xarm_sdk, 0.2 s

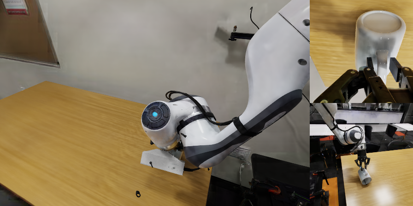R 552 -73 105, 0 -52 -85, 100 1 -1, 34. Camera 445 384 618, 30 -79 -54, -94 -35 -1
arm.set_servo_cartesian([551.8, -72.9, 104.9, -179.6, 31.3, 90.8])
arm.set_gripper_position(323)

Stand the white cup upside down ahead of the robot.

arm.set_servo_cartesian([552.0, -72.8, 104.9, -179.6, 31.2, 90.8])
arm.set_gripper_position(0)
